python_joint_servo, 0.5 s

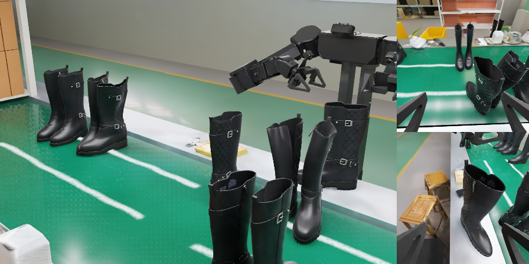R joints -58 31 55 -113 -76 14 49, 482 39 347, 9 91 -40, 100 -10 1, 100. L joints 88 -71 -89 126 89 54 -15, 600 323 394, 96 -2 -27, -2 -100 0, 99. Torso joints 61. Base. Camera 2011 828 769, -69 -63 -34, -67 74 0
right.servo_j([-1.008, 0.544, 0.959, -1.968, -1.323, 0.253, 0.851])
right.gripper.move(0.100)
left.servo_j([1.532, -1.234, -1.551, 2.201, 1.556, 0.944, -0.270])
left.gripper.move(0.099)
torso.move(0.061)
base.move(0.000, 0.000, 0.000)

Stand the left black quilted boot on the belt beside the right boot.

right.servo_j([-1.268, 0.247, 1.121, -1.204, -1.503, 1.035, 0.952])
left.servo_j([1.523, -1.290, -1.549, 2.201, 1.556, 0.903, -0.252])
left.gripper.move(0.100)
base.move(0.000, 0.000, 0.002)
